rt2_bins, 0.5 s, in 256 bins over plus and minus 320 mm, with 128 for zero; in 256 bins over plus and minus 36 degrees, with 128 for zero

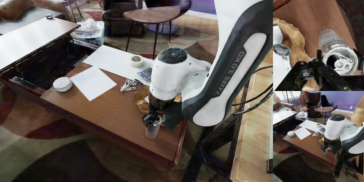R 410 224 153, -2 -1 -100, 28 96 -1, 55. Camera 326 504 679, 36 -54 -76, -81 -59 4

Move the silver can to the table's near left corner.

0 110 130 125 128 128 128 97
